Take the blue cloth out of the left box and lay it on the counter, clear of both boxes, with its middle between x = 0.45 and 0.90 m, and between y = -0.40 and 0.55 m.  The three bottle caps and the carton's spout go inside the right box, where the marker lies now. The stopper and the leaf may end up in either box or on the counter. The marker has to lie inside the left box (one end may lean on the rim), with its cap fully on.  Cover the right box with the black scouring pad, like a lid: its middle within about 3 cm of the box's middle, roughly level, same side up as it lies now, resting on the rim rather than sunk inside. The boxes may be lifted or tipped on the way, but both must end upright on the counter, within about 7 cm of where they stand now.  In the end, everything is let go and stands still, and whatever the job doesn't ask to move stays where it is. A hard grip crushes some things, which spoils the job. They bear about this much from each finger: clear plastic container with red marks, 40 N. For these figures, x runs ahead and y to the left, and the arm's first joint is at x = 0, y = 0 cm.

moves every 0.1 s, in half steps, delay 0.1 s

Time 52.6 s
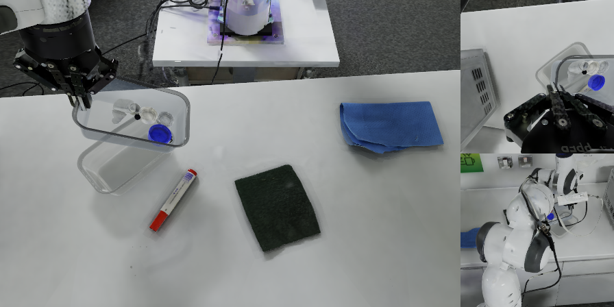C564 R446594318479598495598522503003e510513430

R408500456505482526497
R406498456505482526497
R414500458505484524497
R432504465505488518497
R441506469505488516497
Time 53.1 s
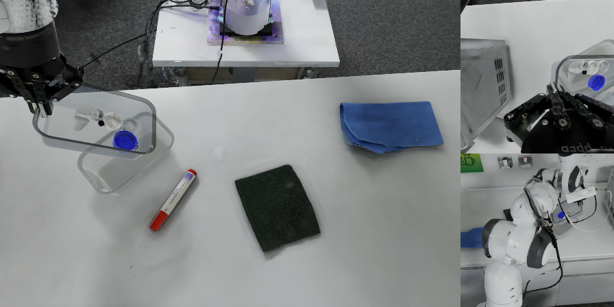C564 R434592314468594493594533510003e508516425

R447506470505488516497
R449506472505490516497
R451508474505490514497
R455508476505490514497
R455508476505490512497
